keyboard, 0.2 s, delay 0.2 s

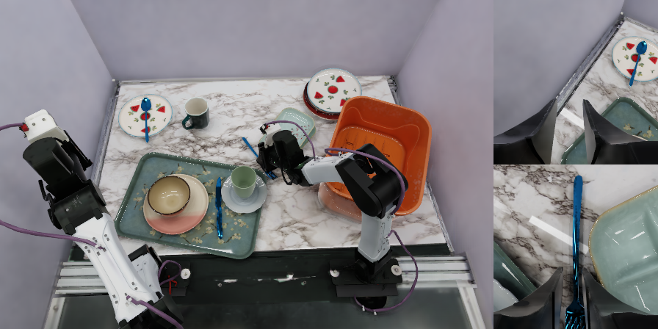R 45 916 547, -52 55 65, 82 13 55, 20. L -435 619 386, -57 27 78, 81 0 59, 28. Camera 948, -1 87 49, 100 1 0

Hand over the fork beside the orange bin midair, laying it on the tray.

R> a1 r1 w2 i1 x1
